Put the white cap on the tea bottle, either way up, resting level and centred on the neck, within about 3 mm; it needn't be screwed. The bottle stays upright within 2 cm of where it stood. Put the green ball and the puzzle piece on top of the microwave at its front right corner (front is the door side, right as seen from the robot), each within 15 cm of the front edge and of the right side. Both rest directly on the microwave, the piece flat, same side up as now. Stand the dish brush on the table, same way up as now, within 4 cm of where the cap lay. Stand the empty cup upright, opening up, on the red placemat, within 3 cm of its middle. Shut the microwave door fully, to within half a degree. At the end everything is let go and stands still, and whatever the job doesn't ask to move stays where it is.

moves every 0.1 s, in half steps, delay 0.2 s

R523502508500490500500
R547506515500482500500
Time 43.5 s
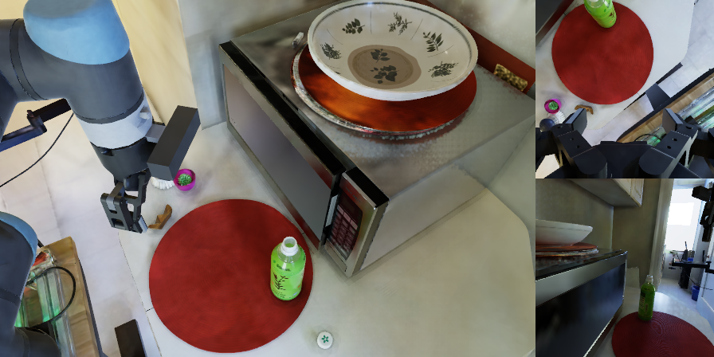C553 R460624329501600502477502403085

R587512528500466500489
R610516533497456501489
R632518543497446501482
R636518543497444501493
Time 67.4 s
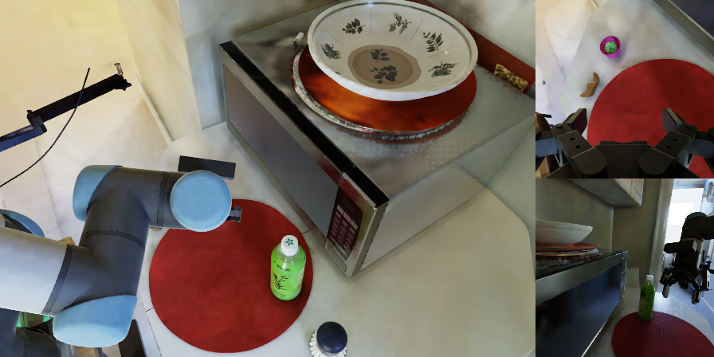C553 R467670358480584551598520505085

R465580620546446500500
R465578620546448500500
R468572611541450500500
R473566602538456501500
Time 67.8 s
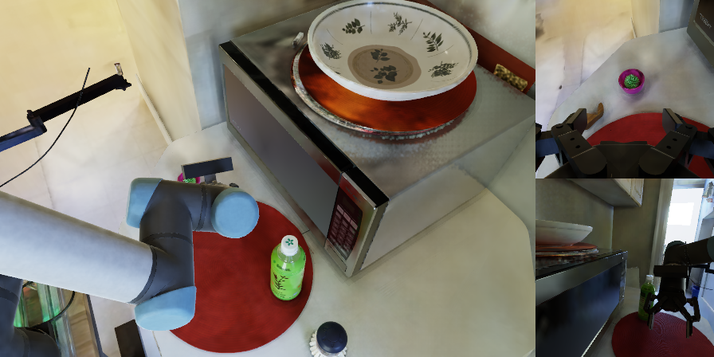C553 R460684379460566563589514542085

R480548573530466500500
R485536556522476501500
R494516524509490500500
R496508511
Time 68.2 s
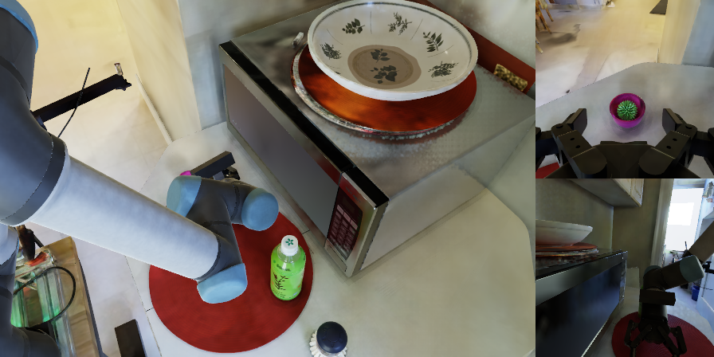C553 R456695396443552564575502566085

hold
hold
hold
hold
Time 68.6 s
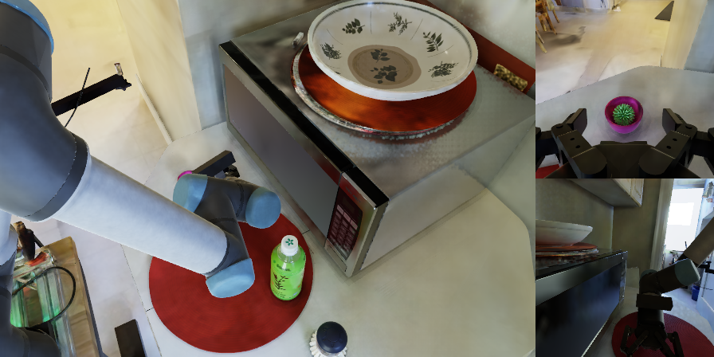C553 R455697398441550563573501568085

R490518510500484500500
R480534523500470500500
R471550532500472500500
R470552529500486500500
R471548523
R475542520
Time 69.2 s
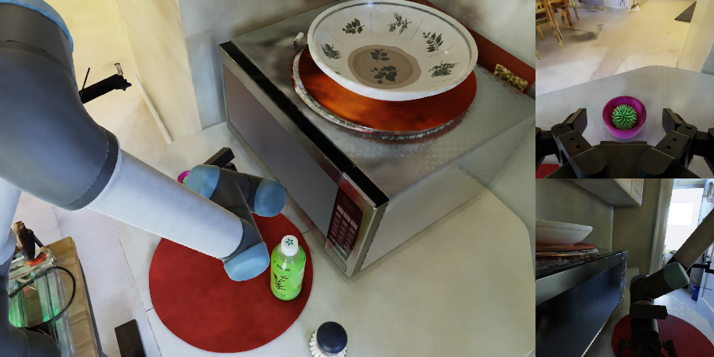C553 R452702402433550555564501577085

R484524512
R492512507
hold
hold
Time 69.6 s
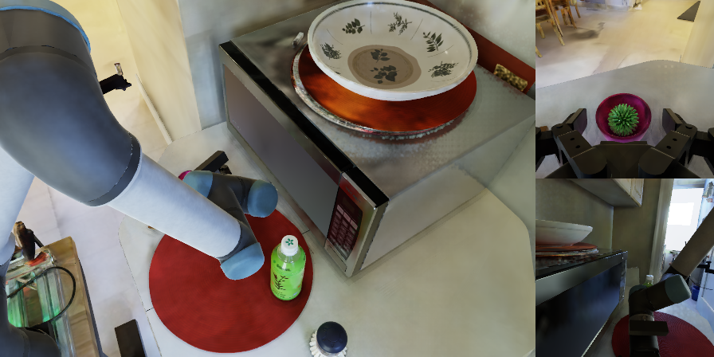C553 R448709405433550554563500578085

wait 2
R498502499500500500460
R498502499500500500460
R498502499500500500460
R500500500500500500460
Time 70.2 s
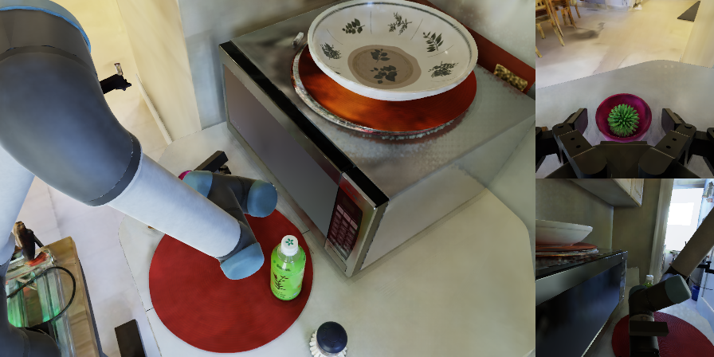C553 R448709406433550554563500578075

R500500500500500500460
R500500500500500500460
R500500500500500500460
R504474497499496493490
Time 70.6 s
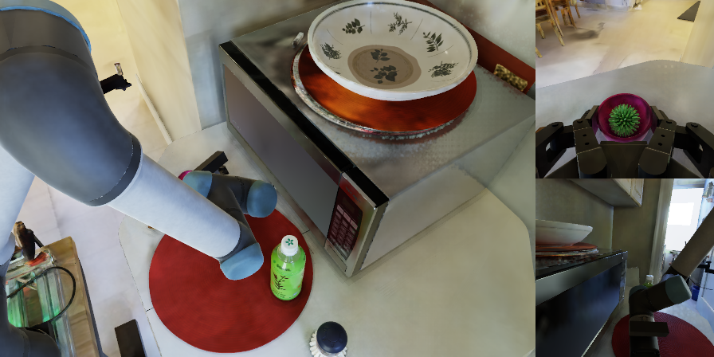C553 R448709406433550554563500578055

R505450496499492486490
R520408484499484472490
R534384476499480465490
R555366462499476456490
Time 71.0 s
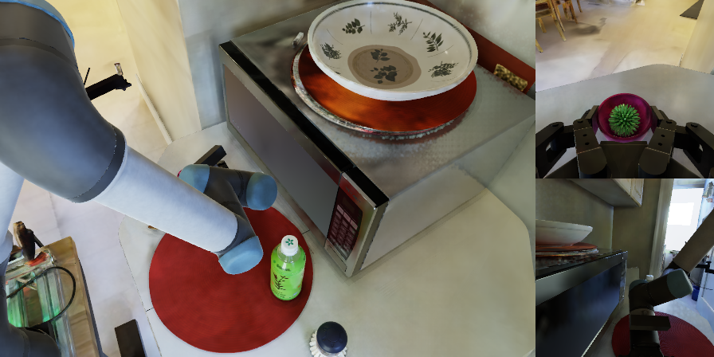C553 R448704405434554552560498580055

R565366456497474455490
R577370447498474453490
R583374445498474453490
R589378439498474453490
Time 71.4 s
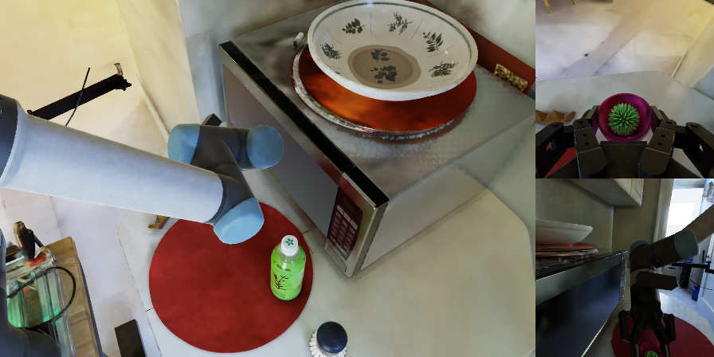C553 R458681398443571542545485588055

R591380439498474453490
R595384436498474453490
R598386435498474453490
R606392437497474455490
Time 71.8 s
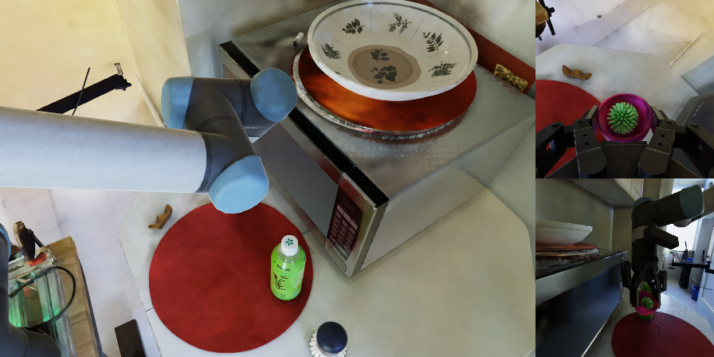C553 R473660388459585533525476594055

R612396439497476455490
R621408446497476455490
R628412447498474453490
R635424454498474453490
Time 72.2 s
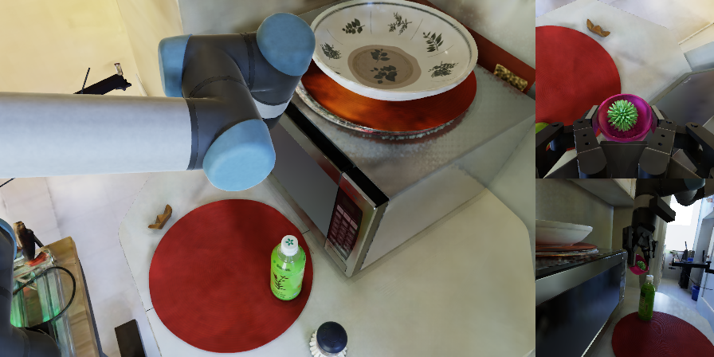C553 R490644378477593527505473596055

R641432457498474453490
R648446463497474455490
R654454466497474455490
R657468473497474455490
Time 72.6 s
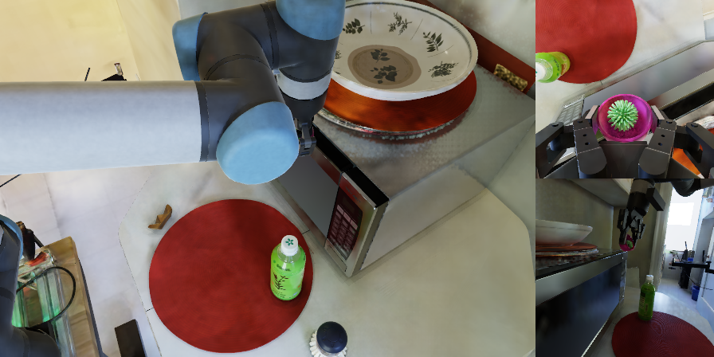C553 R513630370500597524482476595055

R659476478497476452490
R649492487496476457490
R637502492497478460490
R603520500499482470490
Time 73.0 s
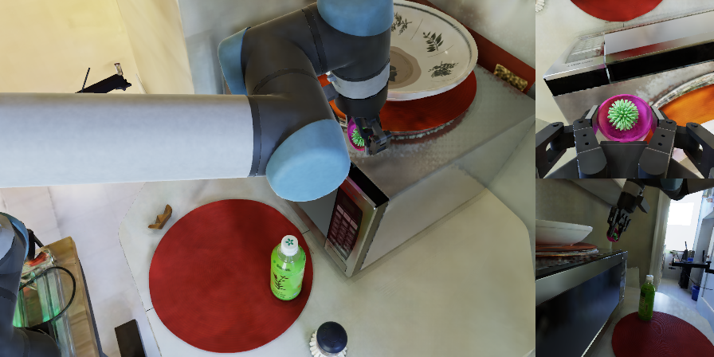C553 R544624365526593525459487590055

R575530505500488475490
R545538509498490483490
R534538510499492486490
R517524507499494490490
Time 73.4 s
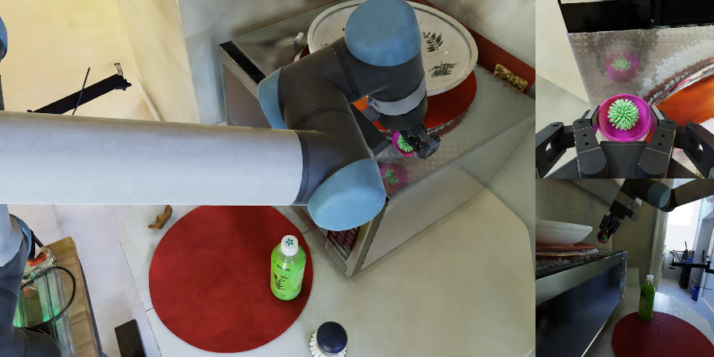C553 R562628365541587528448497586055

R508512502
hold
hold
hold
